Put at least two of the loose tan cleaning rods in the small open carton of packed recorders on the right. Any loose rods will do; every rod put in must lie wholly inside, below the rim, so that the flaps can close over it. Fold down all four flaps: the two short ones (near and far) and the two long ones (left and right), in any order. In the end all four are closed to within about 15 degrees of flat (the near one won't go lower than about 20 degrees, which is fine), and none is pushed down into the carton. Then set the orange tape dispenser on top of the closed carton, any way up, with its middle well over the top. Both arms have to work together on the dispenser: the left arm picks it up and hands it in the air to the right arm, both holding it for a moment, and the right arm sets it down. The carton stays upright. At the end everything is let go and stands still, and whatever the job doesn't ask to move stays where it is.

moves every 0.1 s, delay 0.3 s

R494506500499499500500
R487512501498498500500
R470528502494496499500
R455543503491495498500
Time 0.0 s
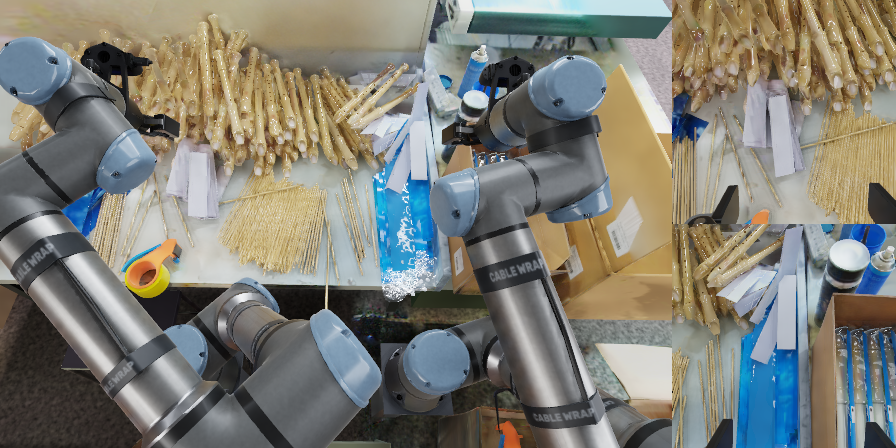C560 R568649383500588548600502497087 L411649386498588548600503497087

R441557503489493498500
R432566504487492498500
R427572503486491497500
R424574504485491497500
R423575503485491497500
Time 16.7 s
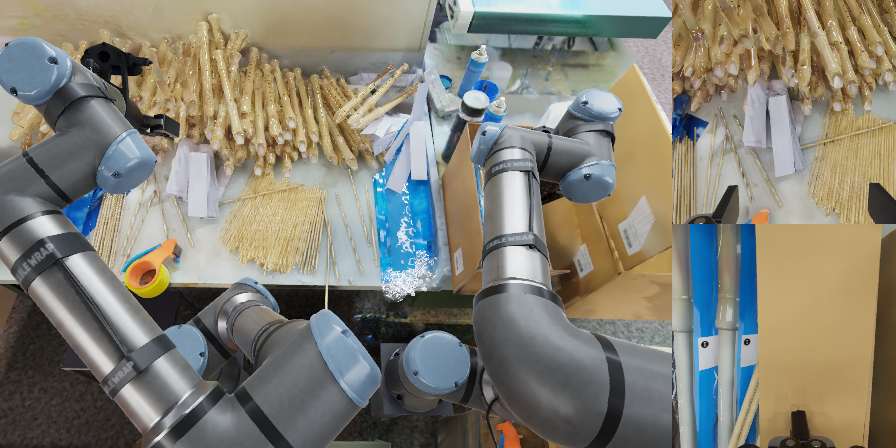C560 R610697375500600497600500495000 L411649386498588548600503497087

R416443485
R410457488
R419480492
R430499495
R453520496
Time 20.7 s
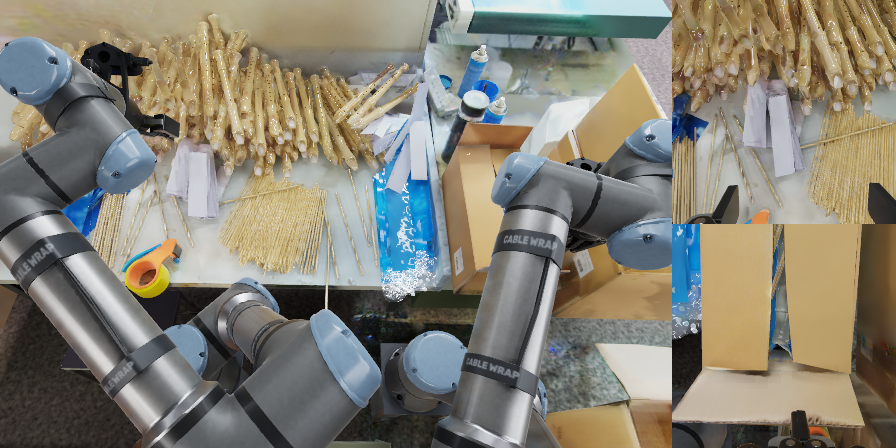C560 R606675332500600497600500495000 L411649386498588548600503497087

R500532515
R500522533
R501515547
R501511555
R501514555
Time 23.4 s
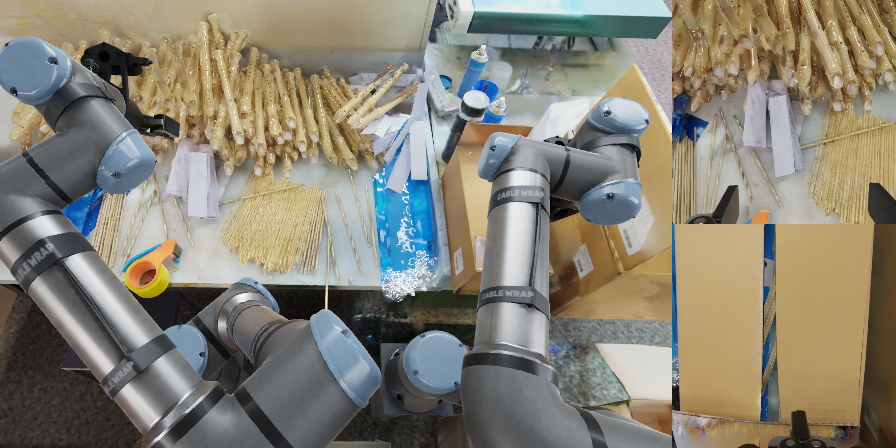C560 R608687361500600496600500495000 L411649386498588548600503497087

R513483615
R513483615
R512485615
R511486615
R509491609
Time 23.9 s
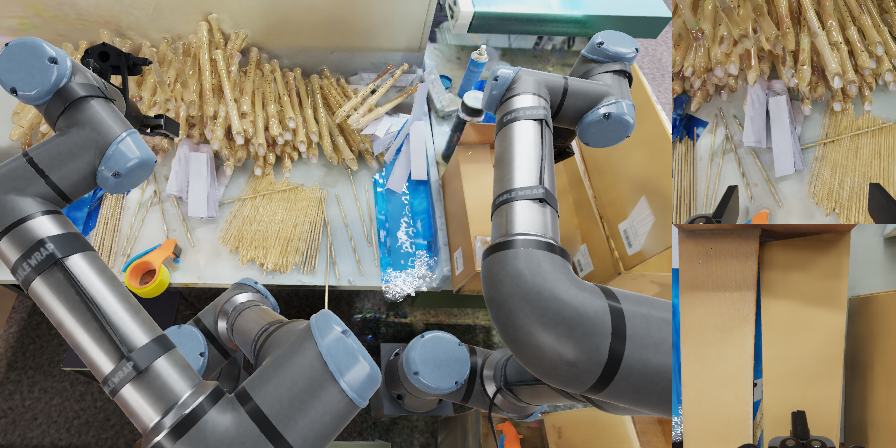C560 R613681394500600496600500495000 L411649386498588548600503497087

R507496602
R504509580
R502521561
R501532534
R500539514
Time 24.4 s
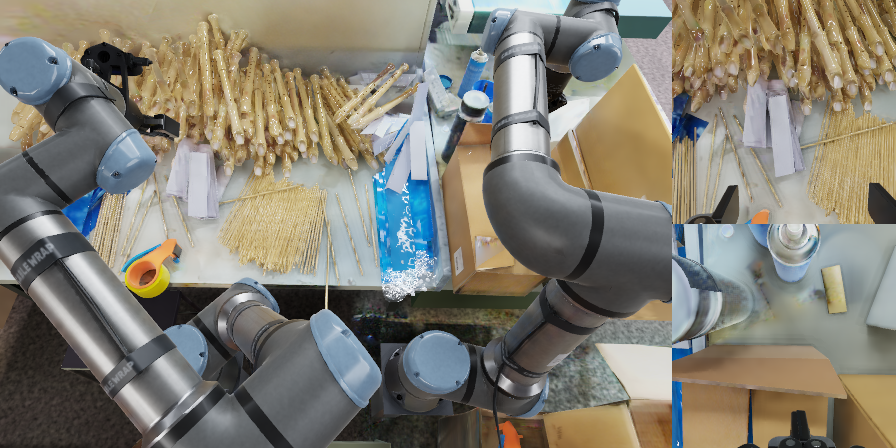C560 R616678427500600496600500495000 L411649386498588548600503497087

R500532489
R499524470
R499517457
R499512450
R500517451
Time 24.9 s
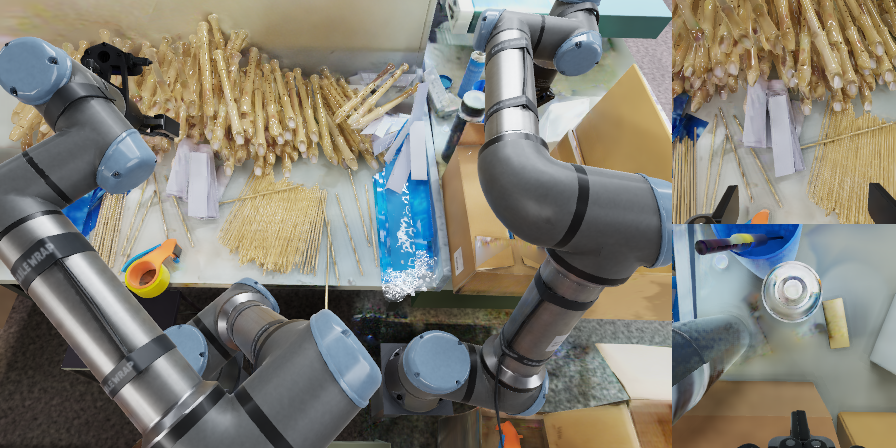C560 R617687437500600496600500495000 L411649386498588548600503497087

R500522454
R500526462
R500528469
R500526477
R500522484
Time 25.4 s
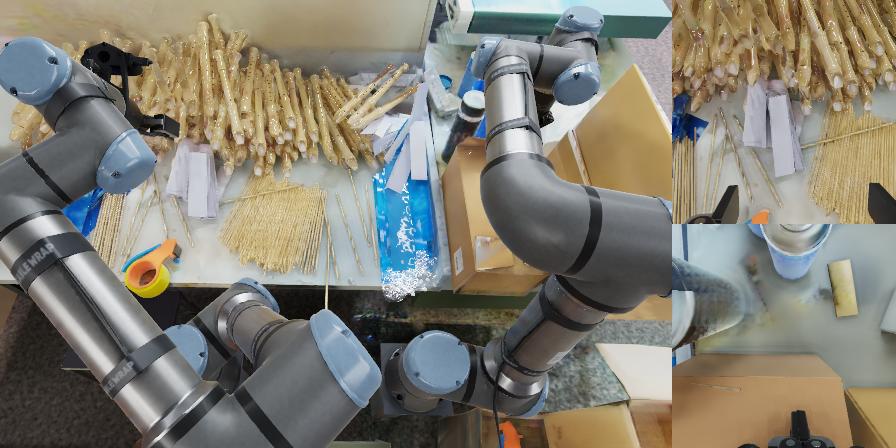C560 R616693424500600496600500495000 L411649386498588548600503497087

R500515490
R500509494
R501504496
R501501498
R501500498
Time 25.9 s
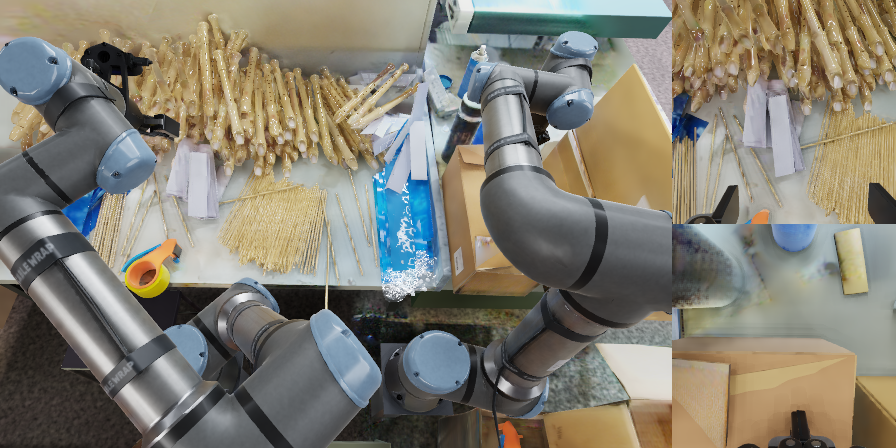C560 R616701417500600496600500495000 L411649386498588548600503497087

R501499498
R501499498
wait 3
R499489497 L497509497498504501500
R497478496 L494517495496507502500
R488456492502498502500 L486541487491517504500
R480436490505497504500 L479561481486525506500
R460426484512491510514 L473580475482533507494
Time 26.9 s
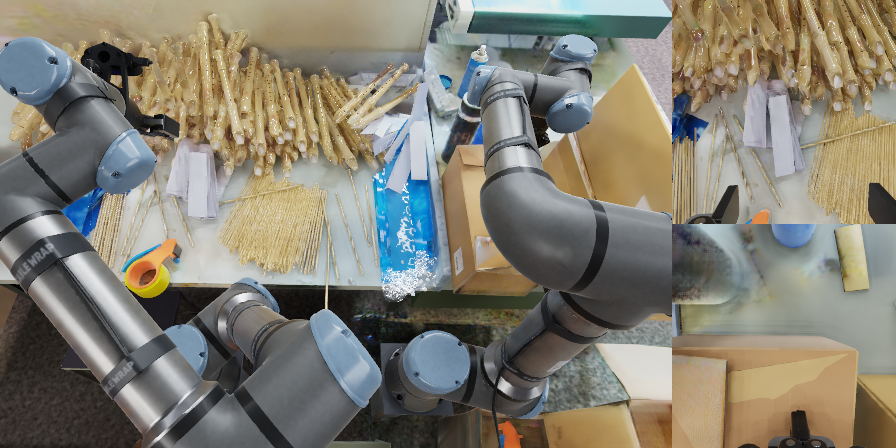C560 R616701416500600496600500495000 L411649386499588548600503497087

R443423479518486515511 L469592471479538508494
R425426474524480521522 L466599469478541508491
R412431470529476525522 L465602468477542509490
R404435468532473528524 L466602468477541509494
R400436467534472529520 L467601469478540508495
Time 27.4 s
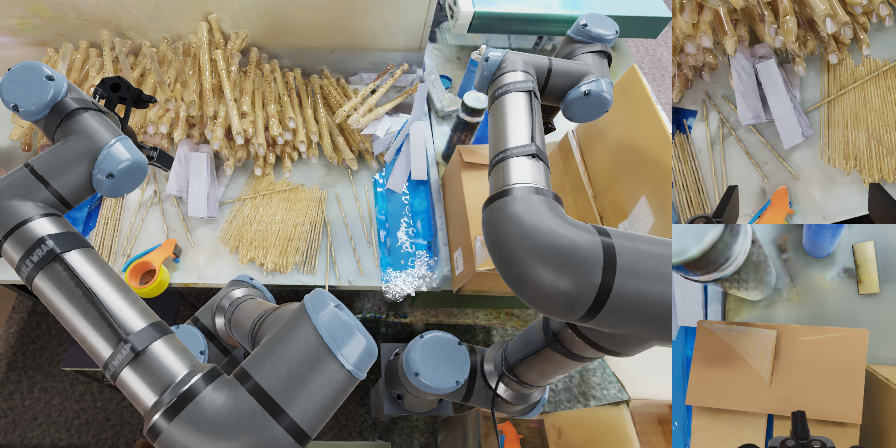C560 R608684412493600504600507502004 L405668381503594534595508470084

R398437466535471530525 L471598472481535507500
R397436465535471530521 L475595476483531506500
R397436464536470530525 L481591481487524505500
R397436464536470531521 L486588486490518504500
R404440465533472529522 L492583490494512503500
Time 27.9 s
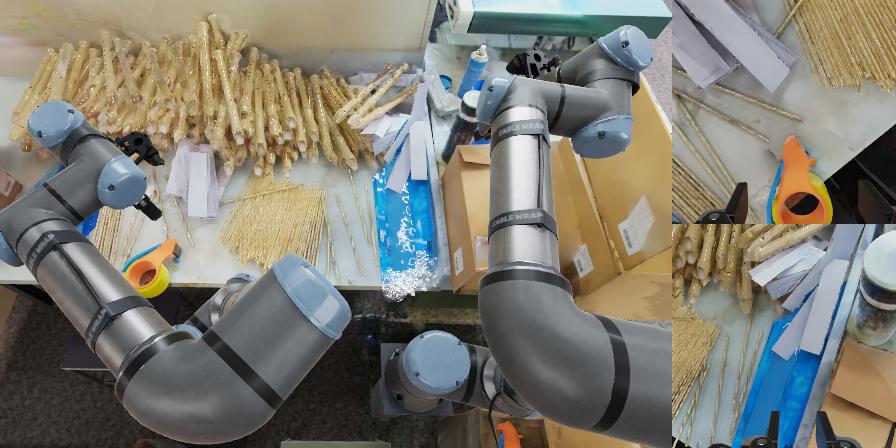C560 R579664403461588529590529534030 L394698372503599511574505433076

R411444467531474527518 L496579494496507502500
R430455473524480521514 L499565496498504501500
R446465478519484516510 L500552498
R465477485512490511506 L501534498
R479486491508494506500 L501521499
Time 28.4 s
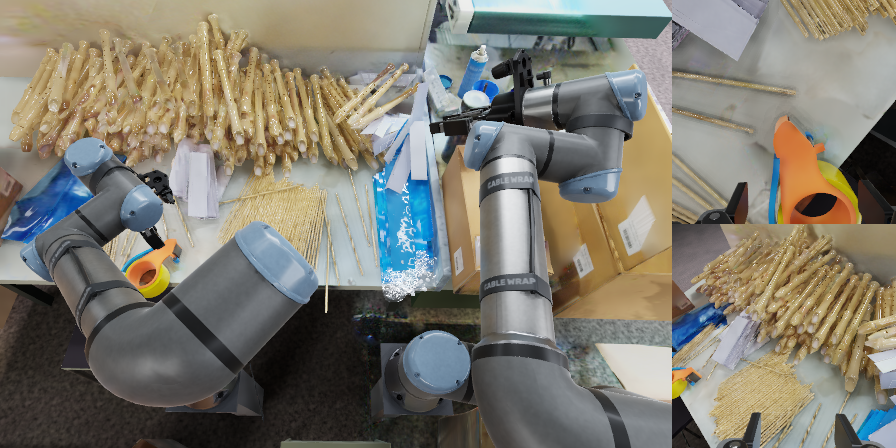C560 R550646394429558539565534568055 L390724368500600501561501420076

R488492495504496503500 L500511499
R494495498502498502500 L500506499
R497497499 L500503500
R498498500
hold
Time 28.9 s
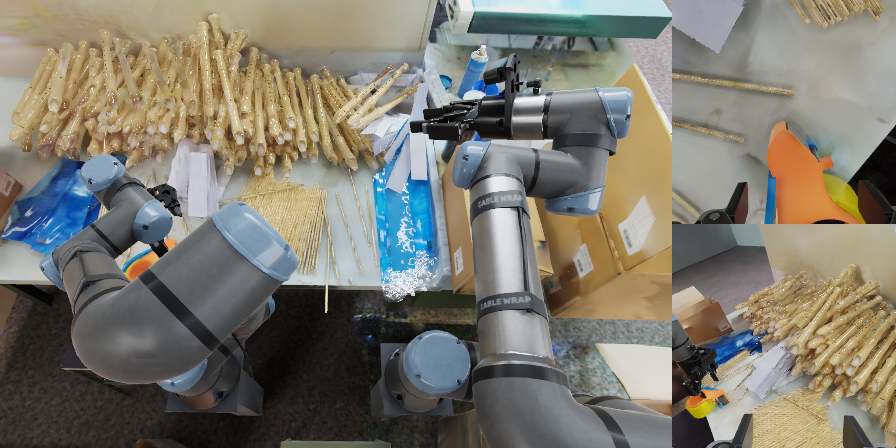C560 R539640390419545538554530579063 L390734368500600500560500420076

hold
hold
hold
hold
hold
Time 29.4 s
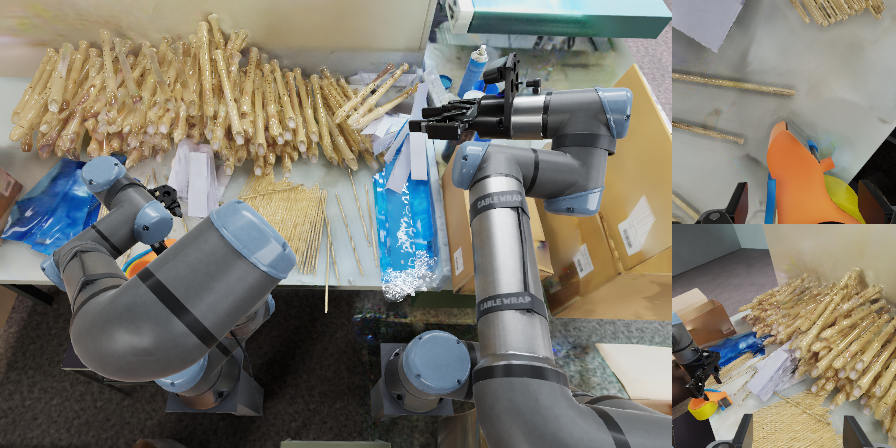C560 R538639390418544537552530580063 L390735368500600500559500420076

L501505500
L501511499
L501520499
L502527499
L502529499500499500500
L502528499
L501521500
L501514500
L500508500500499500460
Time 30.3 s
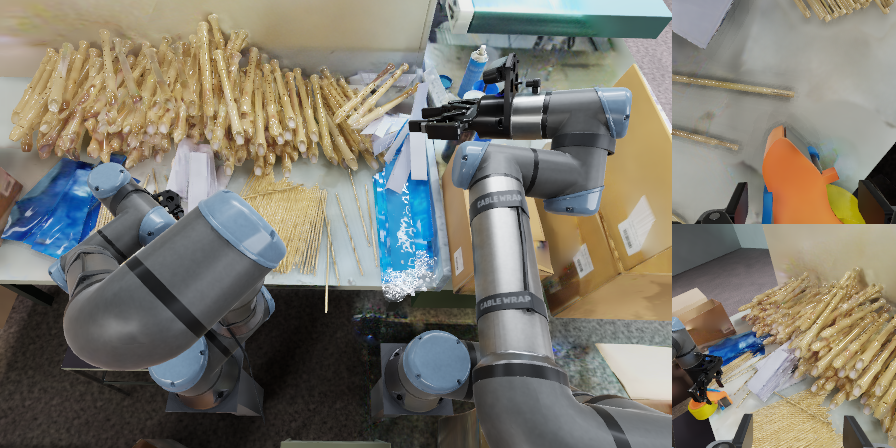C560 R538639390418544537553530579063 L390740368500600500560500420076

L500504500500500500460
L500502500500500500460
hold
L500500500500500500460
L500500500500500500460
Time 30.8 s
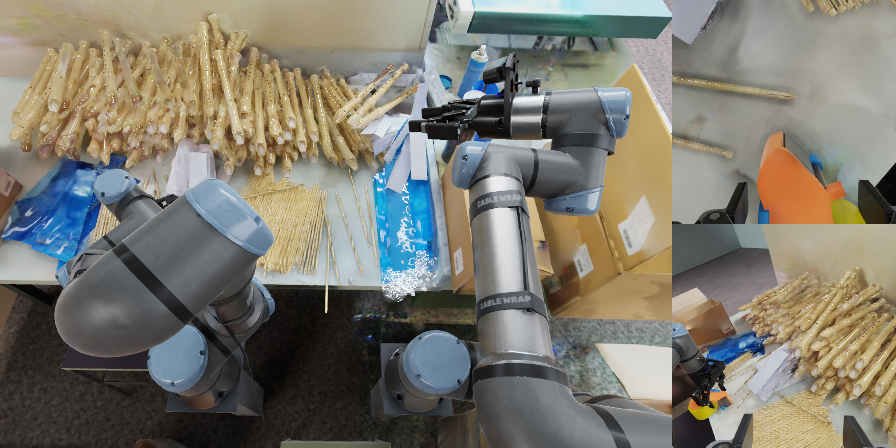C560 R538639390418544537553530579063 L390745368500600500560500420070

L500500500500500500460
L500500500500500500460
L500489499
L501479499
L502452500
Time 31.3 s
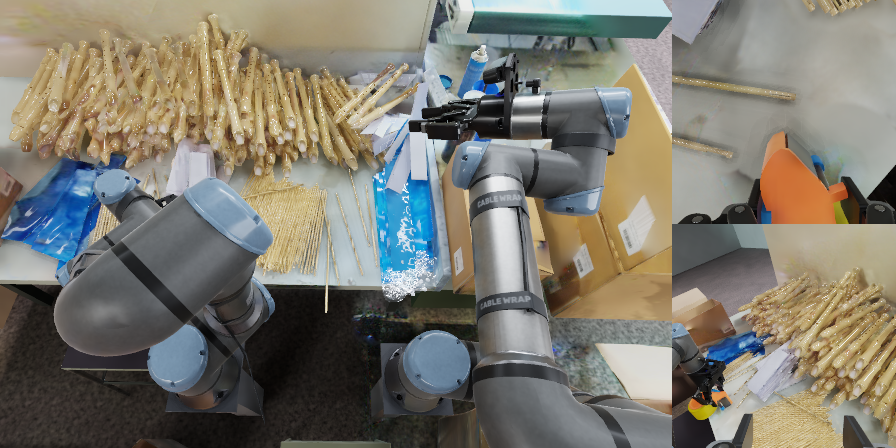C560 R538639390418544537553530579063 L390745368500600500560500420055

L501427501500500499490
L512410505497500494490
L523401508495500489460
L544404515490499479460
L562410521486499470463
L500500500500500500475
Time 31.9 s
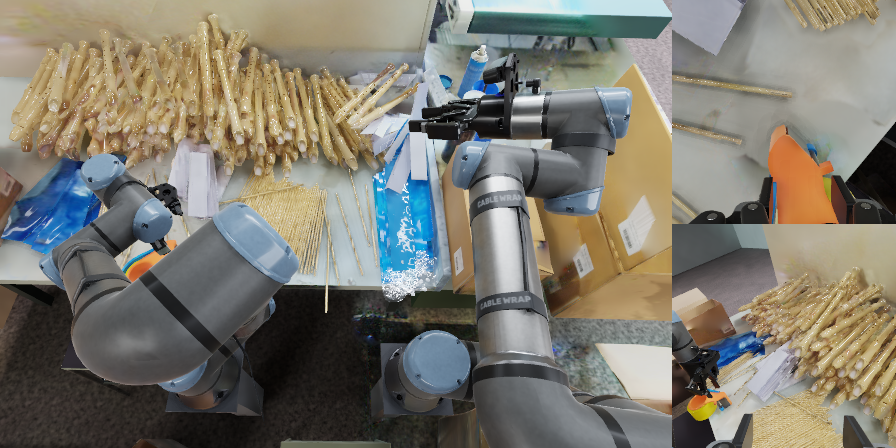C560 R538639390418544537553530579063 L391731368502600499560498420040

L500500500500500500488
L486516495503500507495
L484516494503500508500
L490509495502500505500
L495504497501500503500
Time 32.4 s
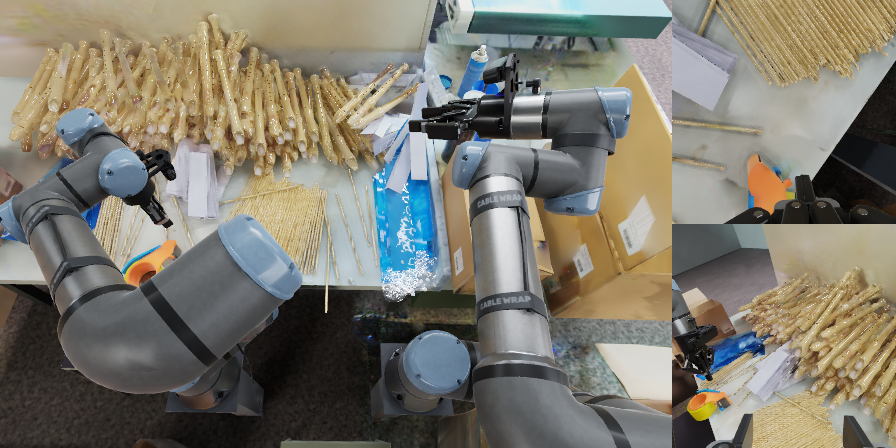C560 R538639390418544537553530579063 L400713371517598492559483421000

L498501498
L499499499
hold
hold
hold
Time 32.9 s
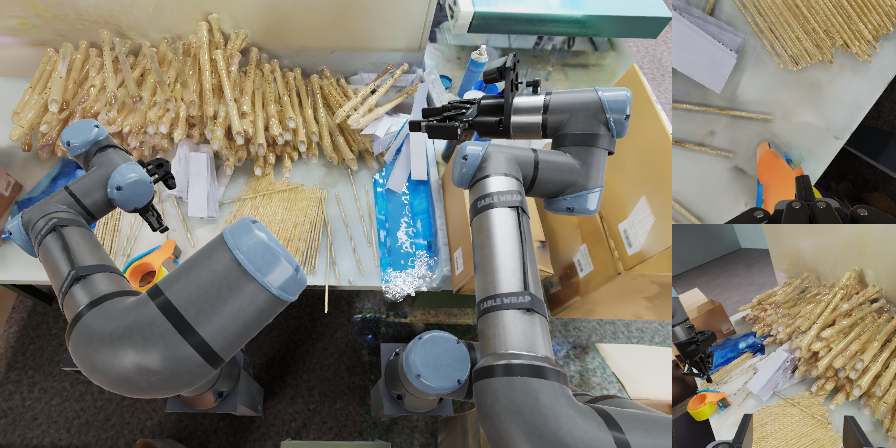C560 R538639390418544537553530580063 L397717370512599494560488421000

hold
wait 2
L495505498502500502521
L489512495503500505521
L479528490505499511540
L470542484507499516540
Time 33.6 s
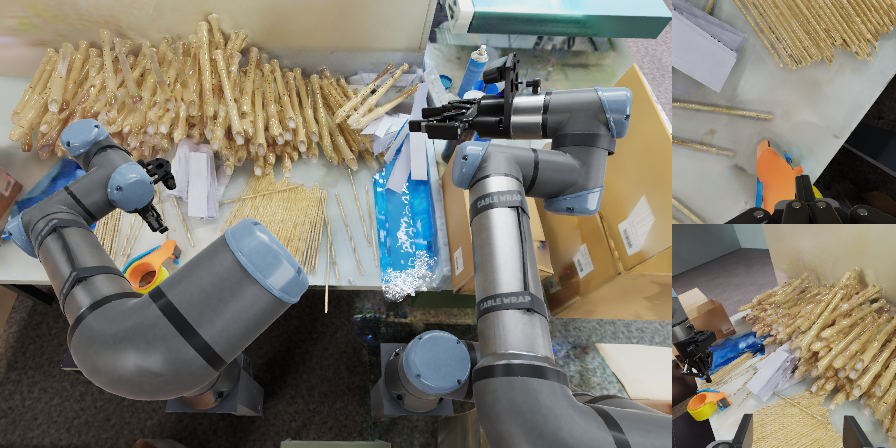C560 R538639390418544537553530580063 L397716370511599494560488421000

L472550485507499515540
L477555487506499512540
L486548491504500508540
L492541494502500505534
L497528496501500502525
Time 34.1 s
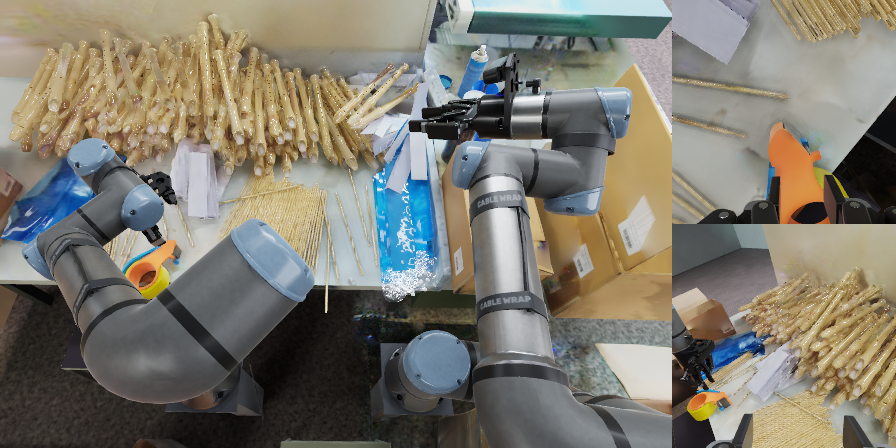C560 R538639390418544537553530580063 L391725367501600500561499421036

L499518498500500501515
L500510499
L500505499
L500503499
L500502499
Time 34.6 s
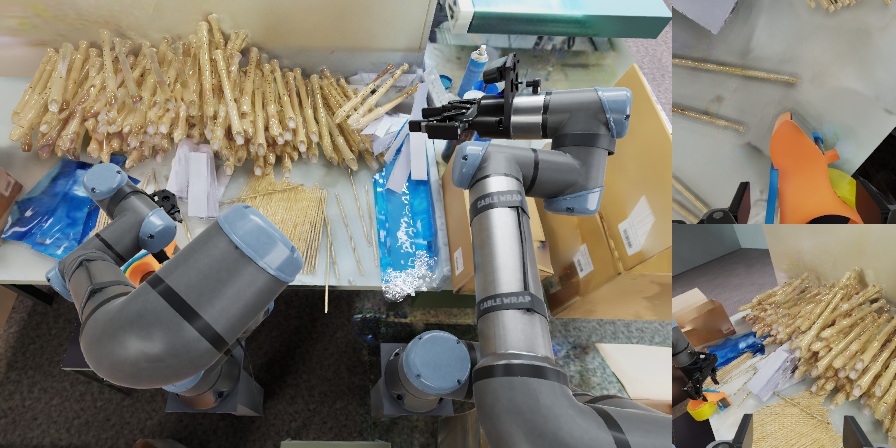C560 R538639390418544537553530580063 L388736366495600502561505421074

hold
hold
hold
hold
hold
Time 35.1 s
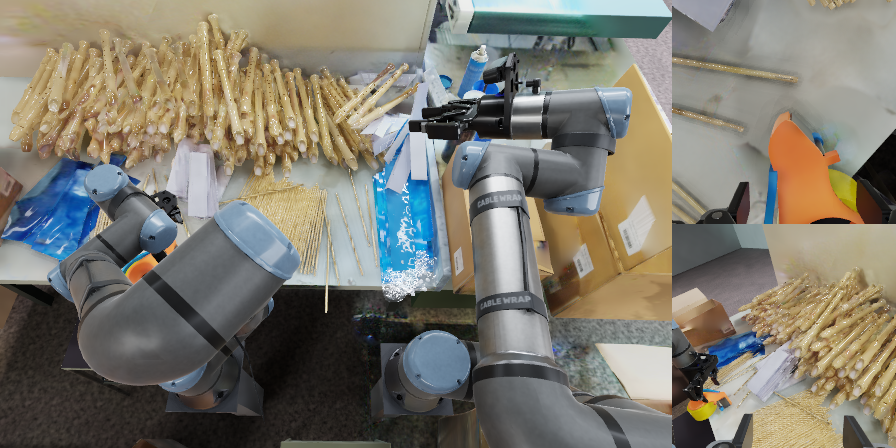C560 R538639390418544537553530580063 L388737366495600502561505421074

hold
L505503502499500498500
L509507504498501496500
L510515504498501495500
L509521505498501496500
L506523503499501497500
L504523502
L503517501
L502511501
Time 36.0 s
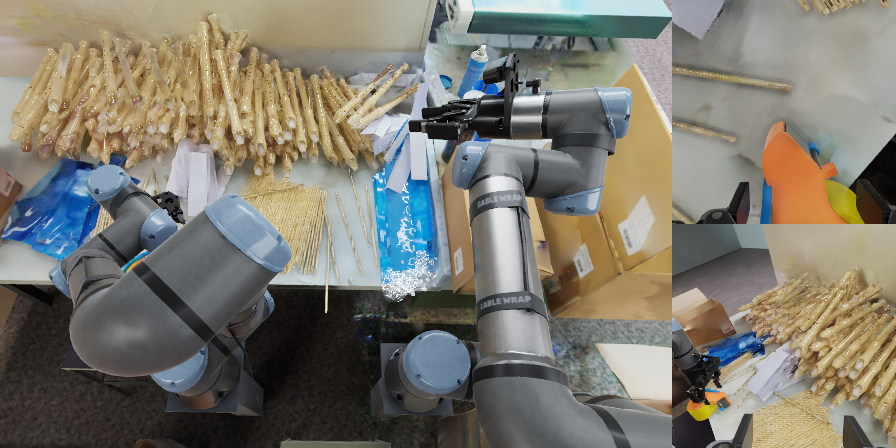C560 R538639390418544537553530580063 L390740366499600500560501420074

L501506501500500500460
L501503501500500500460
L501502501500500500460
hold
L500500500500500500460
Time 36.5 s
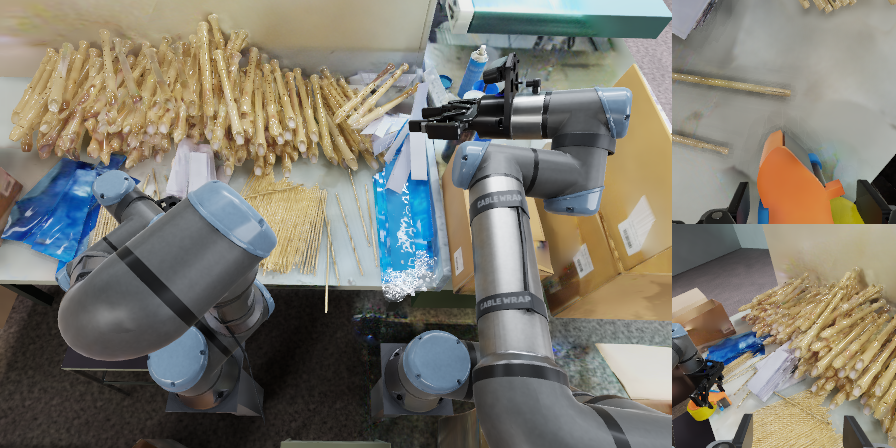C560 R538639390418544537553530580063 L390744366500600500560500420074

L500500500500500500460
L501499499500500499460
L501499499500500499460
L501491499
L501483499
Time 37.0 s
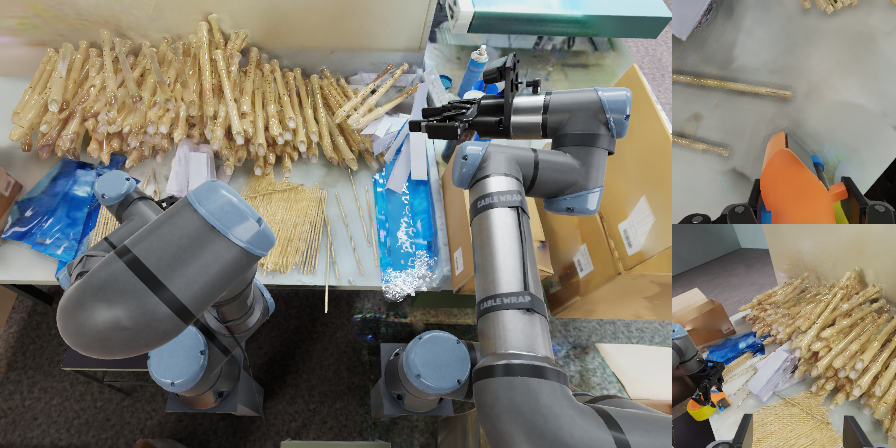C560 R538639390418544537553530580063 L390745367499600500560500420055

L500463500
L498445501
L500429501
L502418502499500499490
L517415506496500492490
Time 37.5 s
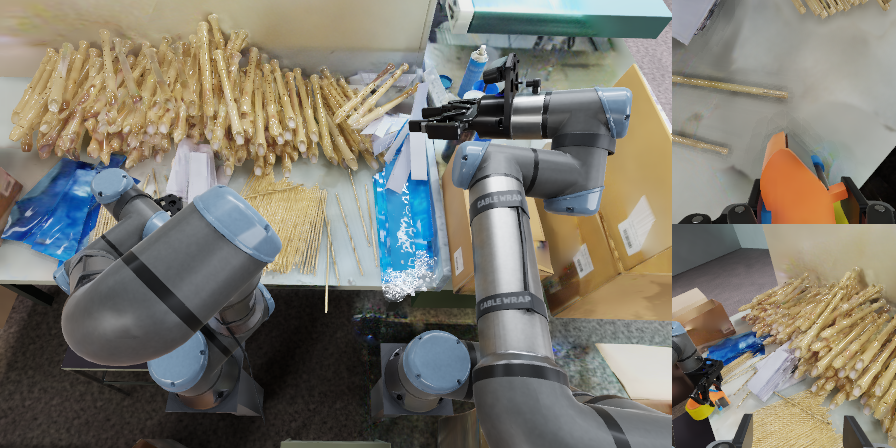C560 R538639390418544537553530580063 L391741366501600500560499420055

L531415511493499485490
L554422519488499474490
L571428525484499466490
L586436531480499458490
L595441534478499454490
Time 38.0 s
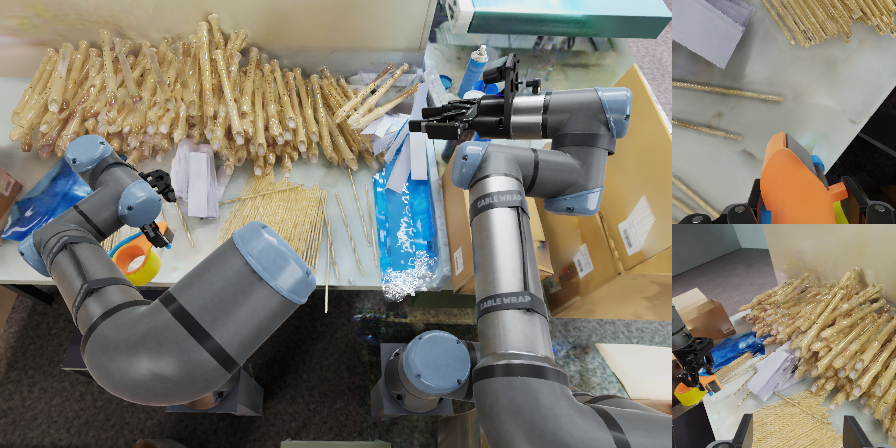C560 R538639390418544537553530580063 L394719368506600497560494420055

L600444537476499451490
L602446538476499450490
L602446539475499449490
L602447540475498449490
L601447540475498449490
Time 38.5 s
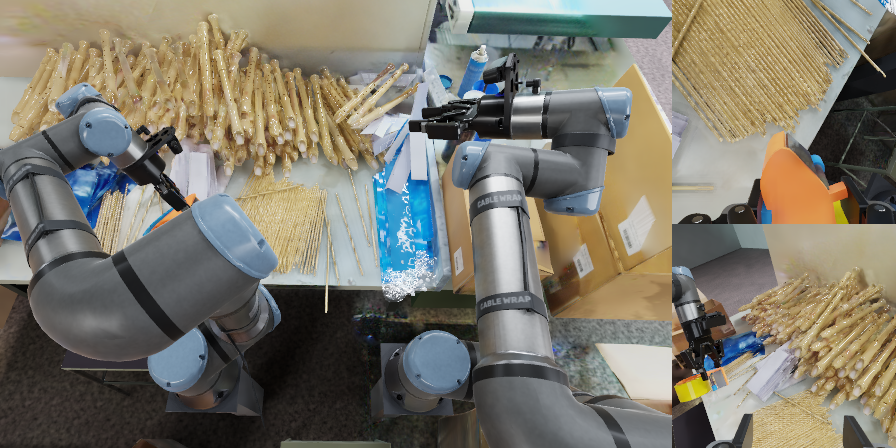C560 R538639390418544537553530580063 L419701377547586477549454426055

L601447541475498449490
L600447541475498449490
L599447542475498450490
L599447542476498450490
L599448541476498451490
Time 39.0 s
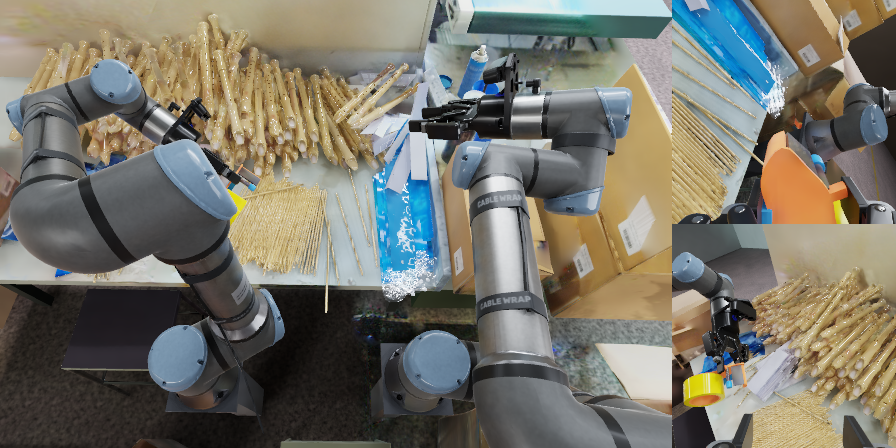C560 R538639390418544537553530580063 L451686388582541460514418444055

L600448536478498455490
L601448530479498458490
L600448516483498468490
L599448503487499475490
L591452491491499485490
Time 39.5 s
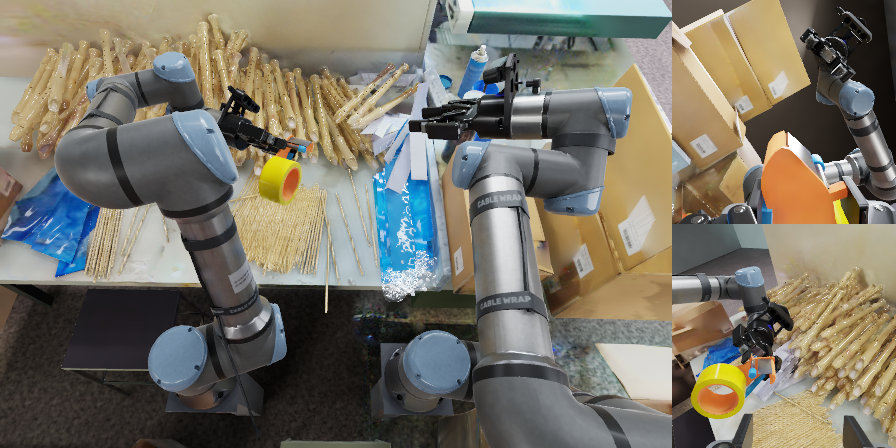C560 R538639390418544537553530580063 L481670398589484457468411467055

L584455482495499491490
L566464481497499496490
L550472482
L532481487
L519487492
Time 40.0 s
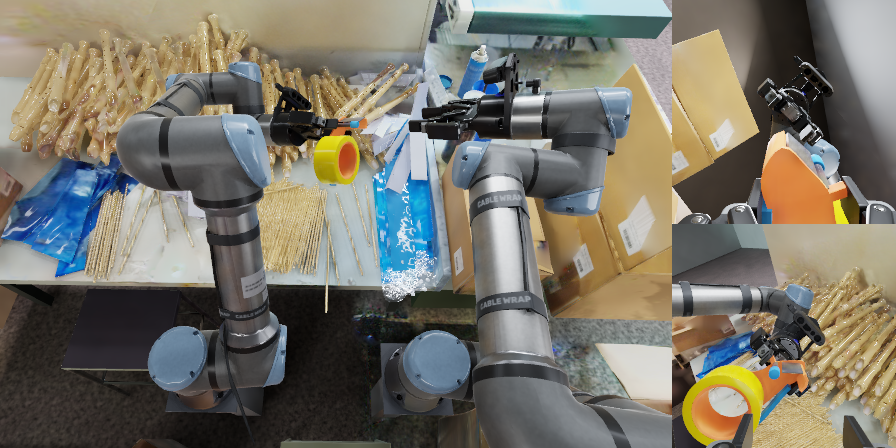C560 R538639390418544537553530580063 L509655398582457462447418478055

L510491495
L505494498
L502495499
L501496499
L500496499
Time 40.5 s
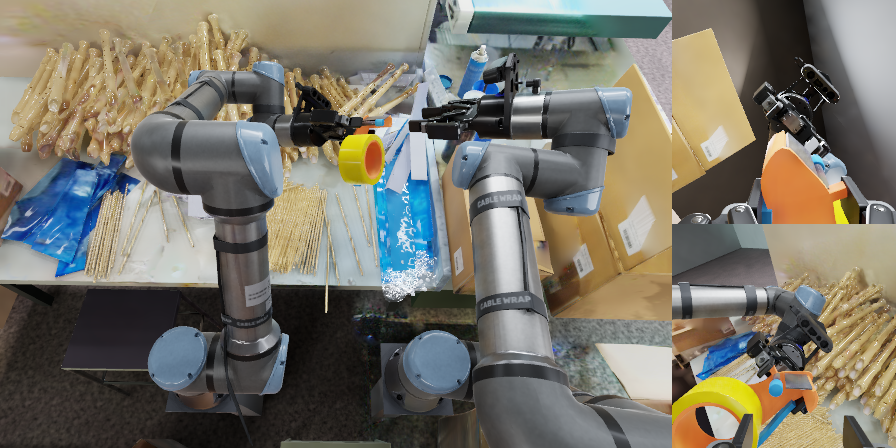C560 R538639390418544537553530580063 L519651395582456463446418479055

L499497500
hold
hold
hold
hold
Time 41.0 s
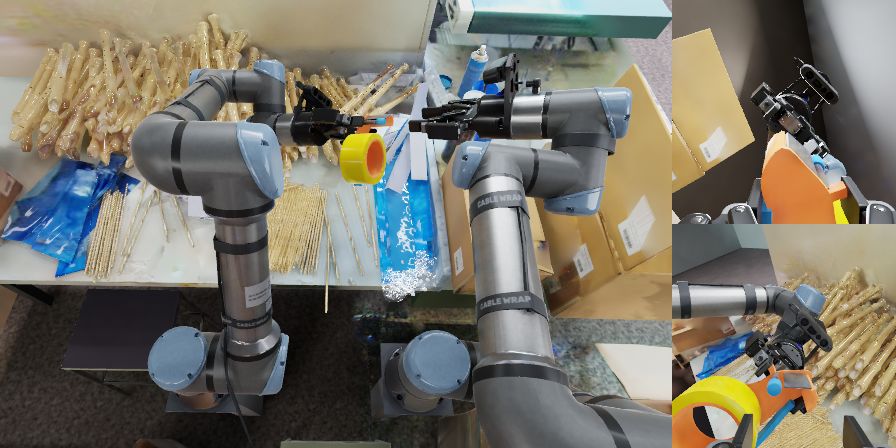C560 R538639390418544537553530580063 L520650394582456463446418478055

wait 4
R492503503
R483507506501499501500
R470513511
R460518515
R457519516
R458519516
R464517514
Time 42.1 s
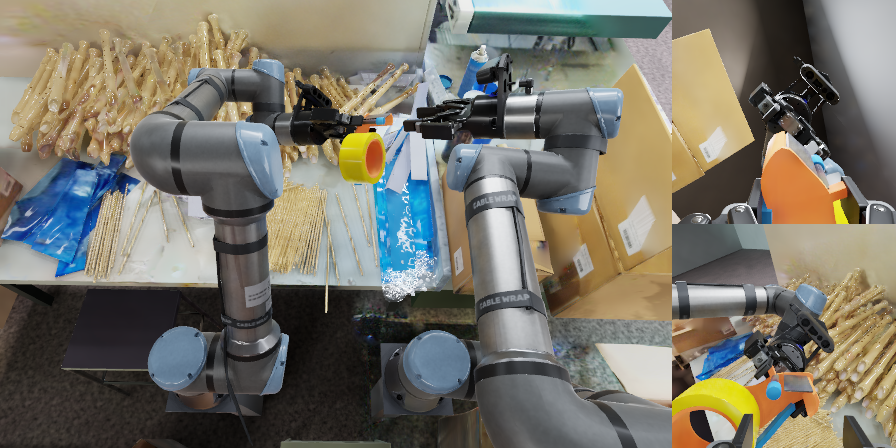C560 R535640391418543537552530580063 L519649394582456463446418478055

R469515512
R479511508
R486507505
R493504503500499501460
R496502502500499501460
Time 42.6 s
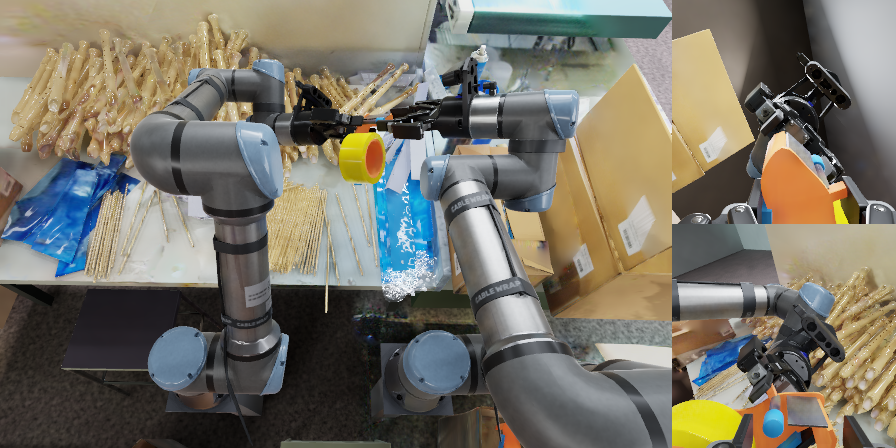C560 R524646396418543537552530580063 L519649394582456463446418478055

R498502501500499500460
hold
R500501500500500500460
R500501500500500500460
R500501500500500500460
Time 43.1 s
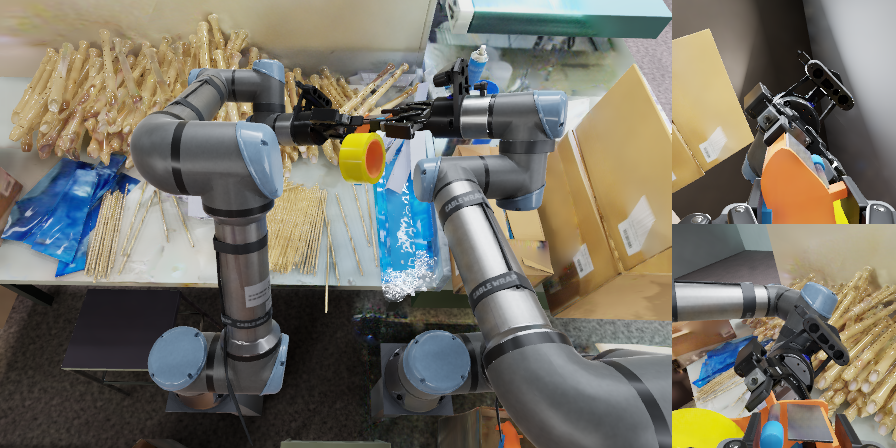C560 R521647397417542537551530581051 L519650394582456463446418478055

R500501500500500500460
hold
hold
hold
hold
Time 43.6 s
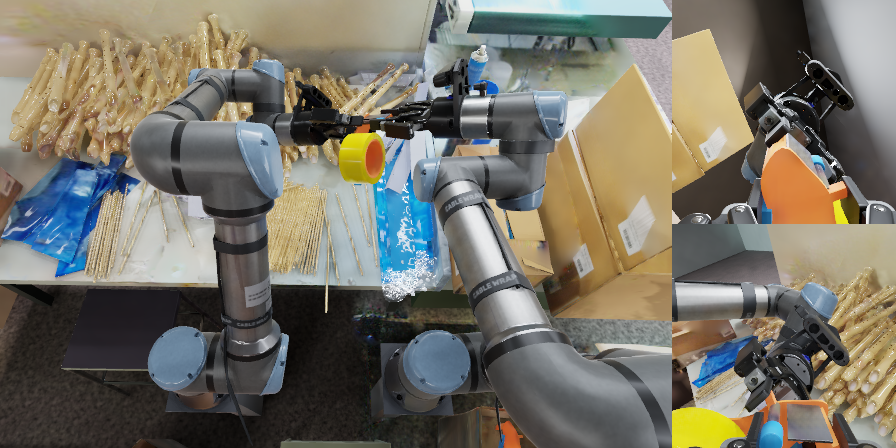C560 R521647397417542537551530581049 L519650394582456463446418478055

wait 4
L501500500500500500519
L500500500500500500519
L500500500500500500519
L500500500500500500519
L491505504500500500517
L482510508
R508496497 L458522518
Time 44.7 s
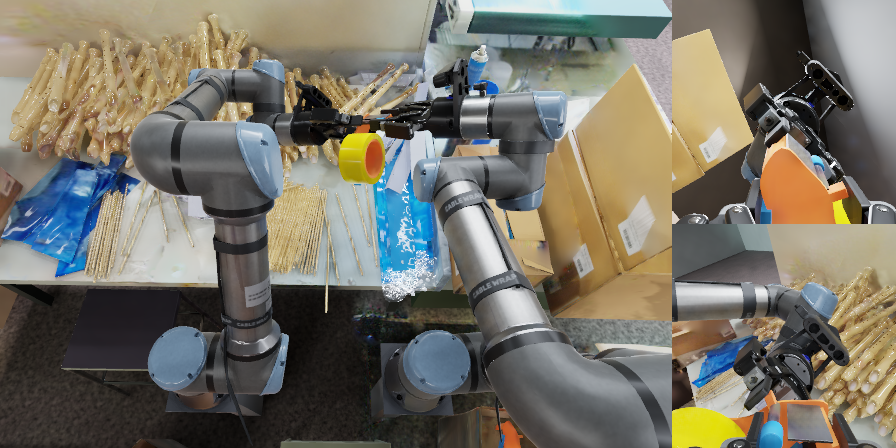C560 R521647397417542537551530581049 L519650394582456463446418478065

R516492493 L438533527
R536486490499499496490 L426539532
R554481487498498493490 L421542534
R573488493496496483490 L433536528
R587496500493493475490 L445529523
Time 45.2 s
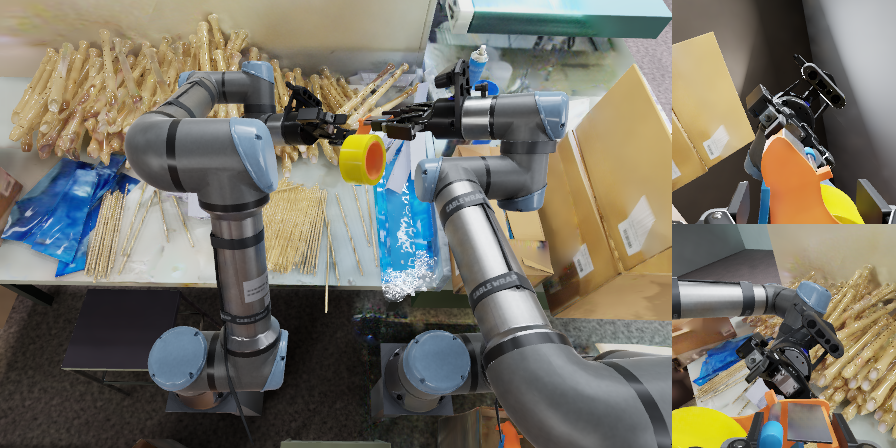C560 R522647397417543536551530580049 L511654398582456463446418478075

R596507508491491466490 L464520515
R603516514489488459490 L478512509
R606521517487487455490 L488507505
R609524520486486452490 L494503502
R609525521486486451490 L497502501
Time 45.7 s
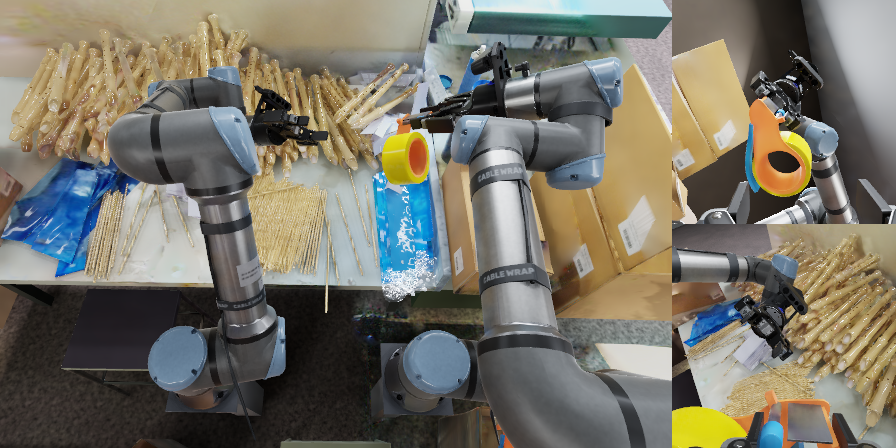C560 R544646396426560530553525581049 L493664406582456463446418479075

R610526523486486451490 L498501501
R604530523487487453490
R599534523488487456490
R581542520490489464490
R564548517492492471490
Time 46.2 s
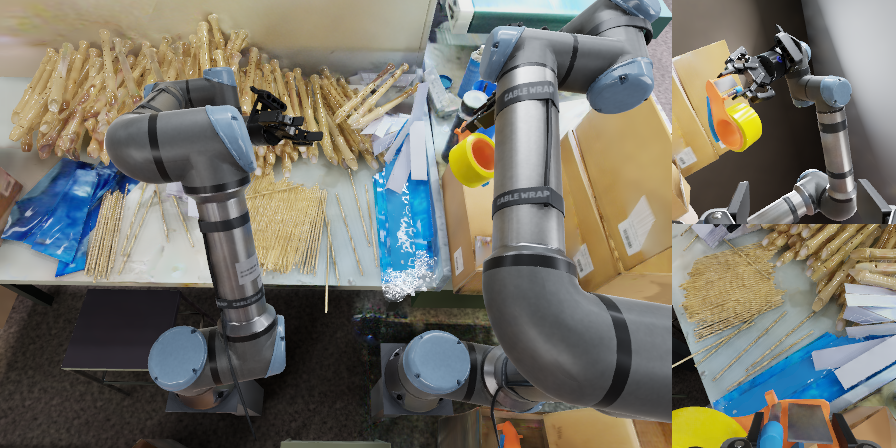C560 R576654402461592511551511585049 L491665407582456463446418478075

R543555512495494480490
R526561508497497488490
R514555504498498493490
R507547502499499497490
R503532501
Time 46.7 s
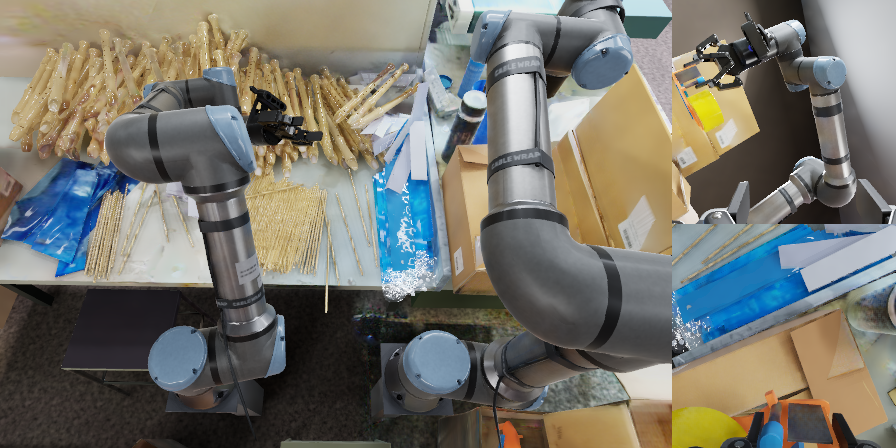C560 R599667407496600498544504590049 L491665408582456463446418478075

R501519500
R500510500
R500505500
R500502501
hold
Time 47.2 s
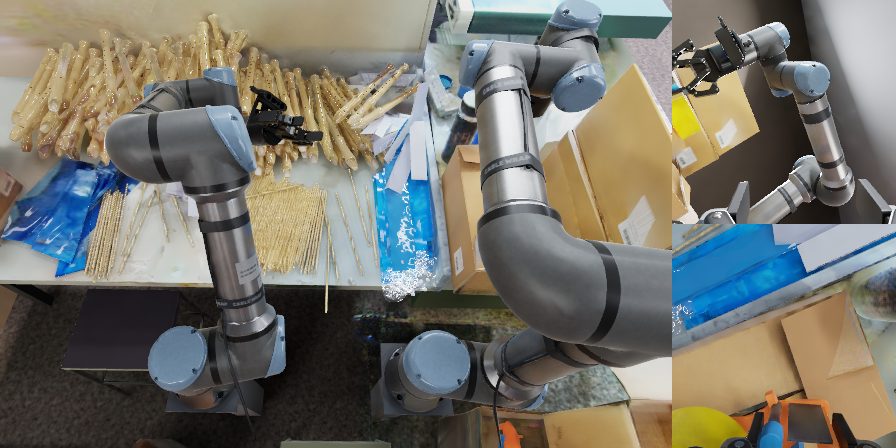C560 R601679408500600497543503590049 L491665408582456463446418478075

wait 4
R500509500498501499490
R500518500496501497490
R500526500495502497490
R499532499495502496490
R499529499496502497490
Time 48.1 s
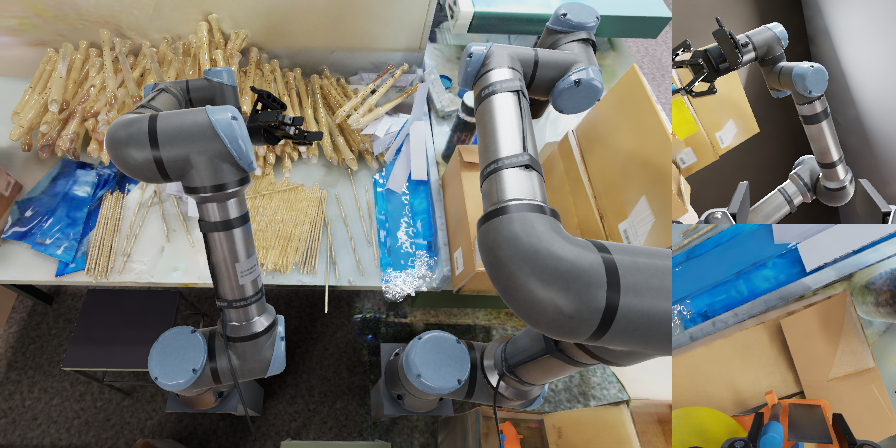C560 R601681408500600496543503590049 L491665407582456463446418478075

R500526499497501498490
R500518499
R500512499
R500507500
R500503500
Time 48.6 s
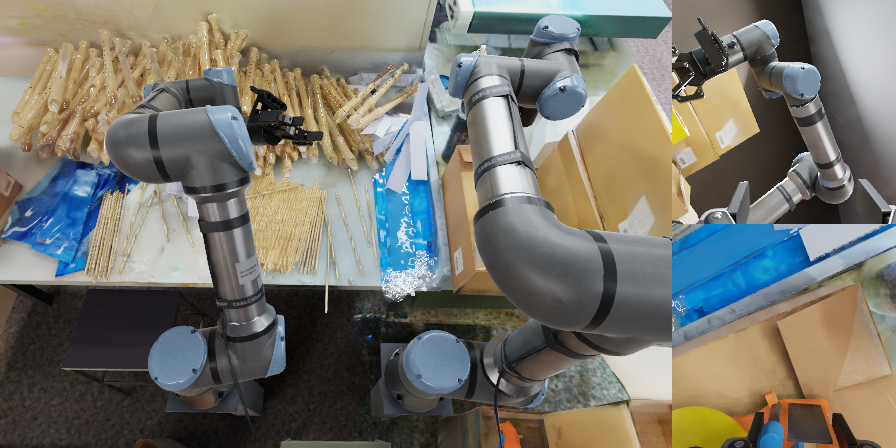C560 R601689408503600492545506589049 L491665407582456463446418478075

hold
hold
R500500499500500500517
R500500499500500500517
R500500499500500500517
